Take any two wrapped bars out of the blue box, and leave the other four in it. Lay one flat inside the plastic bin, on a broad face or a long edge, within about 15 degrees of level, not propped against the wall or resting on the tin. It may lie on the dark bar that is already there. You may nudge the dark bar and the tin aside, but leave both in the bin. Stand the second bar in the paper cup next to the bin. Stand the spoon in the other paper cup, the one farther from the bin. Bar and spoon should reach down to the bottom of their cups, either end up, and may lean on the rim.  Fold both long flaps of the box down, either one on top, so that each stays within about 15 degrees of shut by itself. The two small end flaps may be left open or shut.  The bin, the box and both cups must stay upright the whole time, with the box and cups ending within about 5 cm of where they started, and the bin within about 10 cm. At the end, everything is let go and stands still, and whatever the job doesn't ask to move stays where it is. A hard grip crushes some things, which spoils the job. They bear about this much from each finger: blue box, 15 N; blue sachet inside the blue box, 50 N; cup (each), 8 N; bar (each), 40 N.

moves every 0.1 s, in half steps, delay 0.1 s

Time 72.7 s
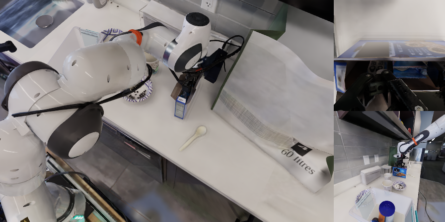C563 R525716385503600498458500409053e443610306

R500506500
R498506500
R500506500500500500460
R500506500500500500460
R500504498500500500460
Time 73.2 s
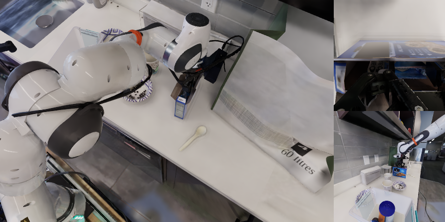C563 R525716385503600498458500409044e443610306

R500502498500500500461
R500502500500500500462
R500502500500500500463
R500502500500500500463
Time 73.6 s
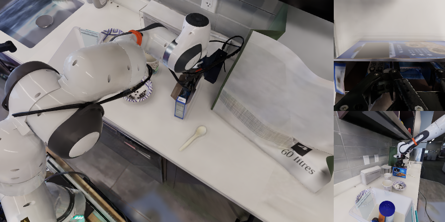C563 R525716385503600498458500409037e443610306

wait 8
R500480498
R502458498
R502428496502500500490
R502396494504500498490
R494372484514500492490
R484362474522500488490
R472360464526500488490
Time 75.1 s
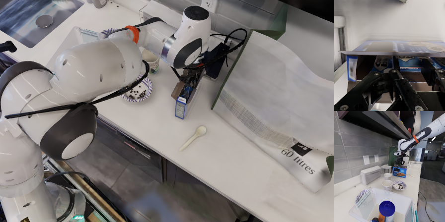C563 R527707386508600501457505410037e439607304

R464368454528498486490
R460364452522496492490
R460360452516496496490
R450360458510494500490
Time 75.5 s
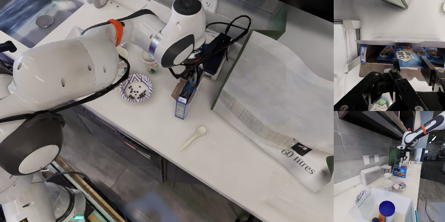C563 R526689382516598512457518412037e428600296

R438364460504494504490
R404392473500504510490
R378418487498512514490
R372454511500528516490
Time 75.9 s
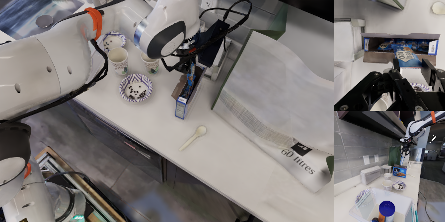C563 R519671377518597514456520413037e418596290

R374482531504540516490
R384498539506548516490
R394506539506550516490
R402504539506552514490
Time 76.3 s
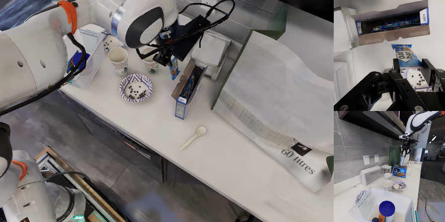C563 R504669383516598512439519423037e412594288

R404502539506554514490
R406500539506554512490
R406498539504554512490
R408498539504554512490
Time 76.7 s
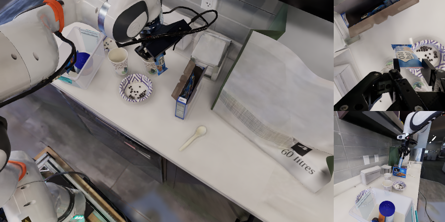C563 R490673391513599511417517446037e409594289

R410498539504554512490
R410500541504554512490
R410502543504554510490
R408504549504554510490
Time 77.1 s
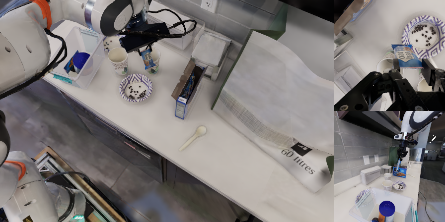C563 R478674398511599511405514472037e408594290

R408508553504552510490
R410512561504552510490
R412516567504552510490
R411518577504554508490
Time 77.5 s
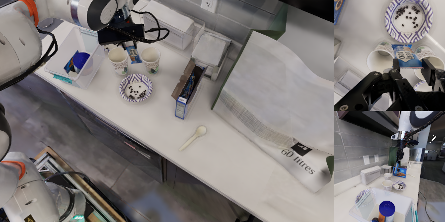C563 R463678406509599510400510499037e407595292

R409520585504554508490
R405522599506552508490
R403524609506550508490
R435514582506536506490
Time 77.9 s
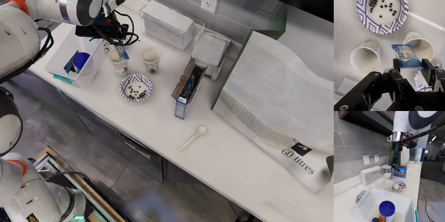C563 R448683417510599511404507526037e410596297

R464502556502520506490
R494490530502510504490
R508480516
R508478510
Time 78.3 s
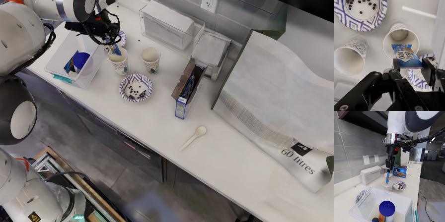C563 R443686423509599511406504535037e412597301

R506478508
R504482504
R502490500
R500496496
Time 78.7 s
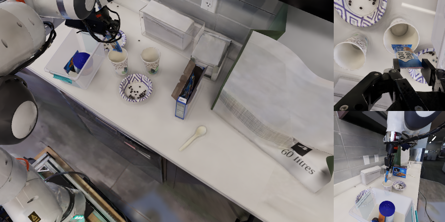C563 R444684425509599513407504536037e413598301

R498500496
R496502496
R498502498
hold
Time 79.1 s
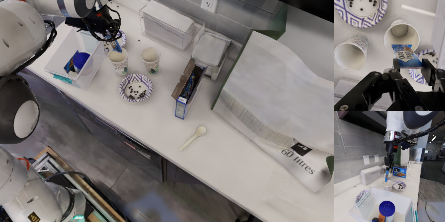C563 R444684425508599511407504535037e413598302

hold
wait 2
R502528502496500502490
R504558506492498504490
R504556508492500506490
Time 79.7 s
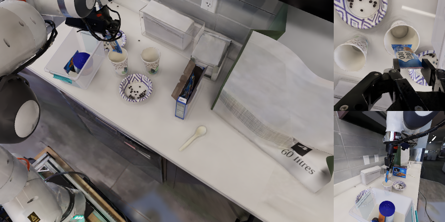C563 R444685424508599510406504535037e414598302

R502572514492500506490
R502578518492500508490
R502586520492500506490
R500586522494500506490
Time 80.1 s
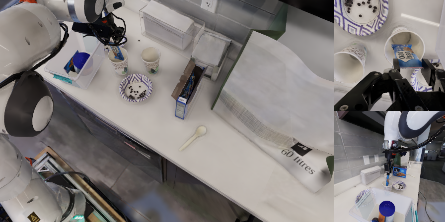C563 R446696424505600504406503534037e419601307

R498566522
R498558522498502504490
R498548522
R498544520
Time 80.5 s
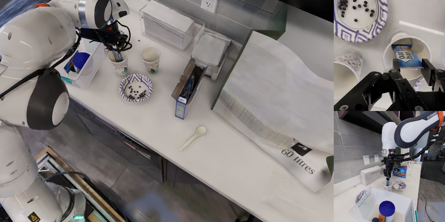C563 R446705425502600500406501534037e423604312

R498540518502500500490
R498530516
R498526516
R500522516
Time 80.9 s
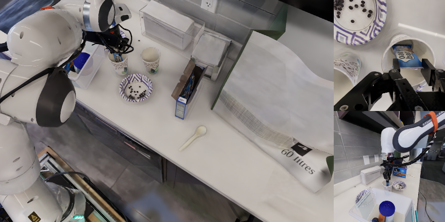C563 R446710426500600499406501534037e425606314

R498524514
R498526514
R498526512
R498526512
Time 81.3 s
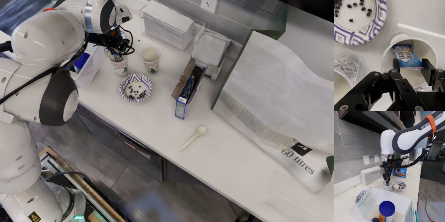C563 R446713426500600499406500534037e426607315

R498520510
R498514510
R496510508
R496508508
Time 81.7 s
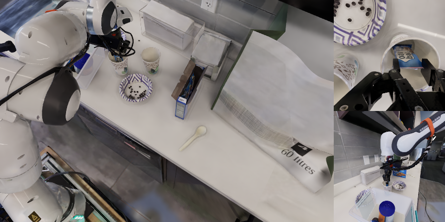C563 R446715426500600499406500534038e427608316

R496508508504502496516
R498508508504502496516
R498506506504500498516
R498506500502500498509
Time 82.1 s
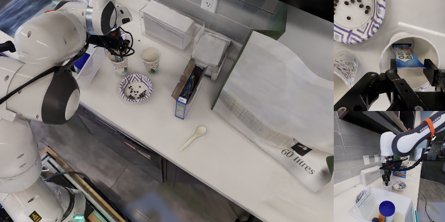C563 R446715428501600500406501534049e426608317

R498506496
R500504494
R500500494
R500498496
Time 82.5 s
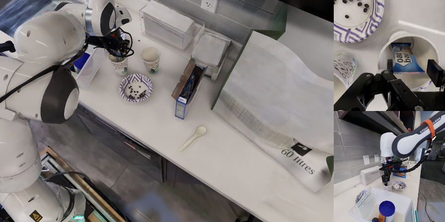C563 R446716428501600501406501534053e426608317

R500496496
R500496496
R500496496
R500496496
R500496498
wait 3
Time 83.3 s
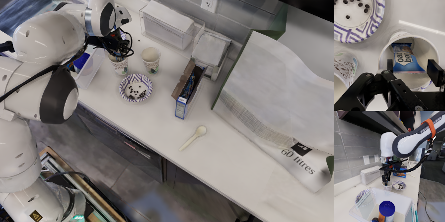C563 R446715428502600501406501534053e426607316

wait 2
R498466498
R496432496
R508414476500504502500
R518406454500506502500
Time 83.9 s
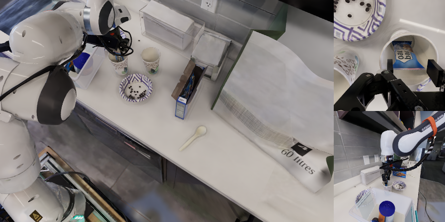C563 R446710427504600502406503535053e424606314

R539436420500512504495
R559472390500514504495
R571504367500516506494
R577518361502516504500
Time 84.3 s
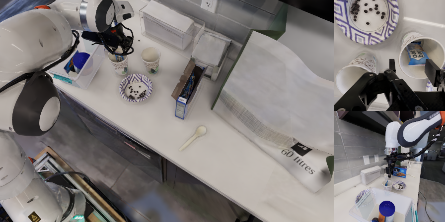C563 R453702418505600502409503542048e420601307

R577520365506516504495
R573518369508516502500
R571514371508516502495
R571512373508516502500
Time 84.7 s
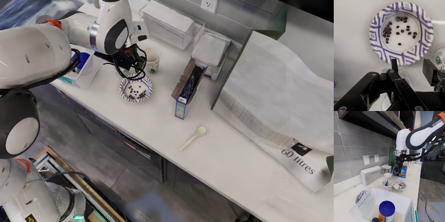C563 R467706399505600502415503552042e415597297

R571512375508516502495
R571512377510516500500
R573514381510516500491
R573514383510514500493
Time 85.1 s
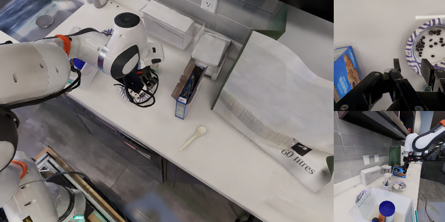C563 R481709377506600504422503562034e410594289

R571520387510514500495
R573524393508512500500
R573532401508510500500
R573536407508508500500
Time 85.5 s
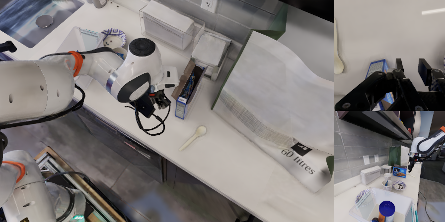C563 R492712360508600505428502569029e409594285

R573544415508504500500
R573550421508502502500
R575560427506500502500
R578566433506500502500
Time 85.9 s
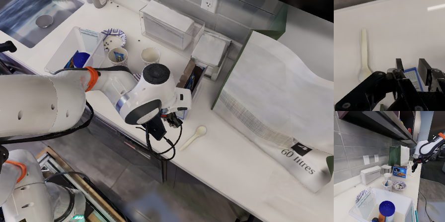C563 R502717345510599506432502573029e411594284

R582570435506500502500
R582572435506500500500
R562554460
R542536484
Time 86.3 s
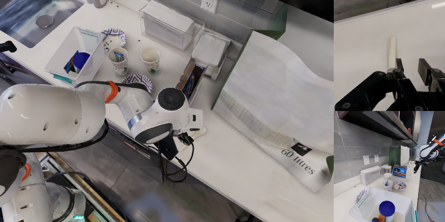C563 R513727331511599507434502575029e419595285

R526518506504496502500
R518506518504494502500
R518500518504494502500
R518500518504494502500
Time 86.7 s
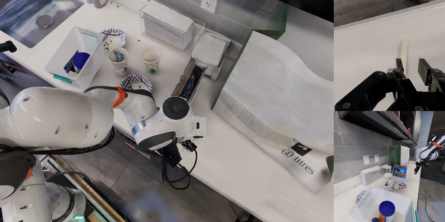C563 R514729330511599508434501575029e422596286

R516502516
R510506510
R506508506
R502506500
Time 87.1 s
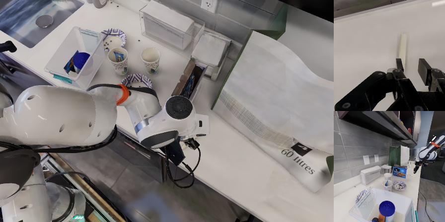C563 R517729332510599510432500573029e424596286

hold
R496498496
R496494496
R494494496
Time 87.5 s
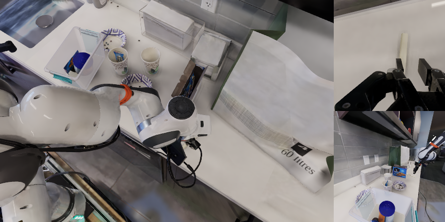C563 R517730332510599509432500573029e425597287

R494494498
R494494498
R496494498
R496494498
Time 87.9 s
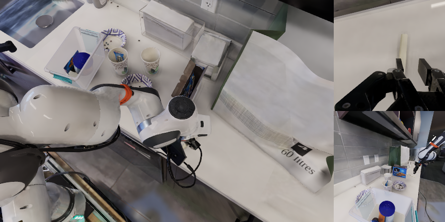C563 R517730332509599509432499573029e425597287

R496496498
R496498498
hold
R496502498
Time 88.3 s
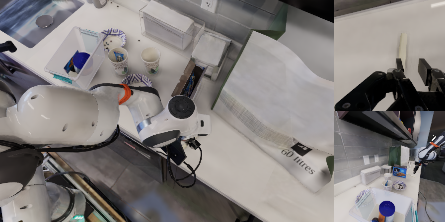C563 R517729332509599509432500573029e424597287

R496502498
R496502498
R498502498
hold
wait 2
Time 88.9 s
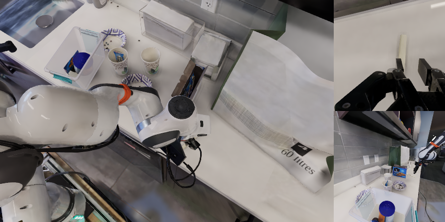C563 R516730332509599509432499573029e425597287

hold
R504524500
R508542500
R510558502
R516564504
R518556506
R520548508
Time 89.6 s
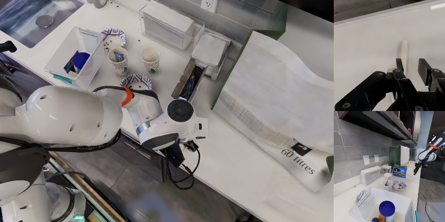C563 R515735331508599509432499574029e427598288

R520540508
R520534510
R520532510
R520532510
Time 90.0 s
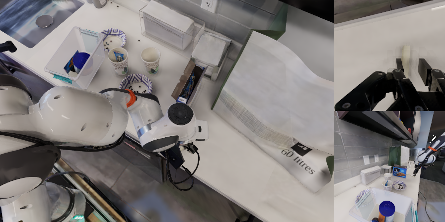C563 R516739331508599508433499574029e430599289

R520530510
R520528510
R520524512
R520524512
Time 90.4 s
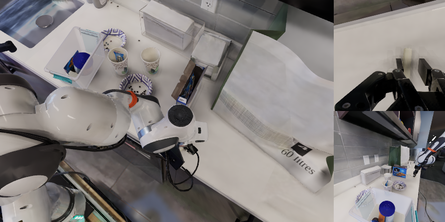C563 R516742331508599508433499574029e432600290

R520520512
R520516512
R520514512
R520512512
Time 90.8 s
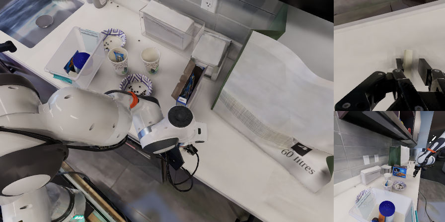C563 R516743331509599509433499574029e434600290

R518512510
R512510508
R508506506500498498470
R502504504500500500470
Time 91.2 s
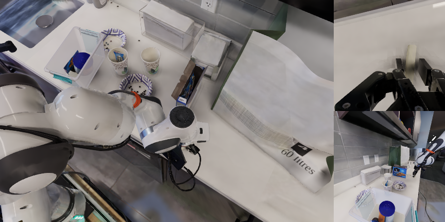C563 R518744332510599509432500574026e435601291

R498504502500500500474
R496506498500500500485
R494506498500500500488
R494506498500500500488
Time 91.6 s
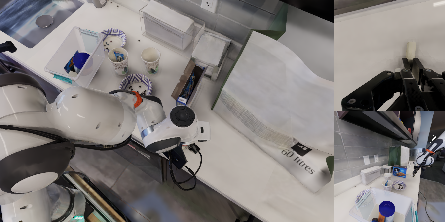C563 R519744333510599510432500573012e434601291

R494506498498500500488
R494506498
R494506498
R494506498
R494506498
R494506498
R494506498
R494506498
R494506498
R494506498
R494506498
R494506498
R494506498
R494506498
R494506498
R494506498
R494506498
R494506498
R486466492
R478426488498498502490
R450392476498494502490
R422360463496490504490
R394346461494484504490
R372344461490480506490
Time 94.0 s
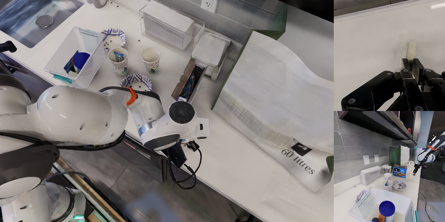C563 R516735332508599510430499571012e427598288

R362356485486470506490
R358368505482462506490
R366388531476456506490
R376406545474452508490
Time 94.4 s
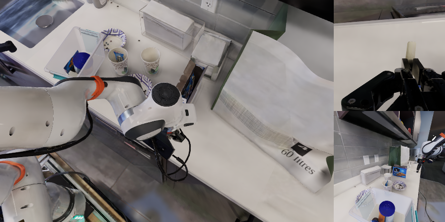C563 R499716334503600506420498560012e407593280

R392418555472450508490
R406424561470450506490
R424426569468452504490
R433430574468452502490
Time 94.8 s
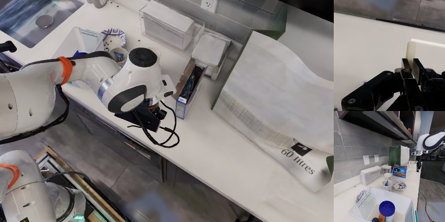C563 R481706346497600496407499538012e399593278

R445434582466452502490
R455440590466452500490
R467448600464454498490
R477454608464454496490
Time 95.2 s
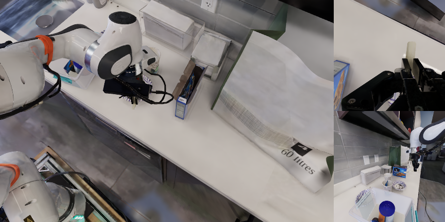C563 R469699361499599484401501513012e401593283

R483458614464454494490
R489458620464456492490
R493456624464456490490
R495454626464456488490
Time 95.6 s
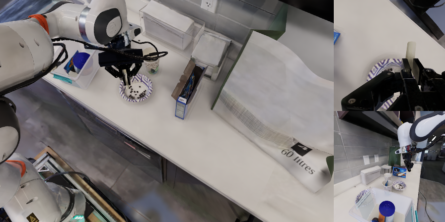C563 R462695379505595471401501486012e411596295

R497452630466456488490
R497450632466458488490
R497450634468458488490
R499448636468460486490
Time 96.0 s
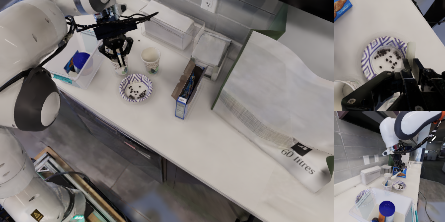C563 R456692401519589459409499458012e420606315

R509454598476474488490
R518460558484490488490
R528462522492500490490
R536454500496504490490
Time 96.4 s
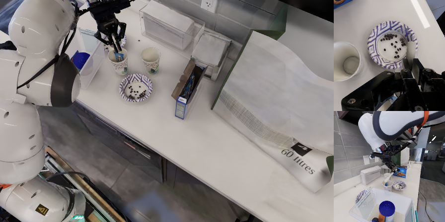C563 R453693414525585455416496446012e423616329

R534448492498506488490
R532448488498506488490
R524458488498504490490
R512474490498502492490
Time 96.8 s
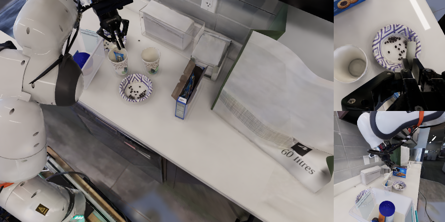C563 R457688414527584454415498447012e424617330

R504490492
R498498494
R496500494
R496502496
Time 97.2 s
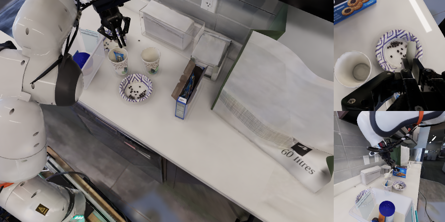C563 R458686414528584453415499447012e423617330

R496502496
R498502496
R498502494
R500502494
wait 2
